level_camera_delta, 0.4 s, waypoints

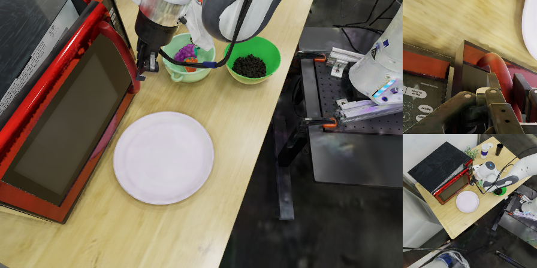R -142 493 412, -39 92 -8, 18 -1 -98, 20. Camera 637, 0 89 45, 100 0 0

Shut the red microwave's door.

R463505509499497499480
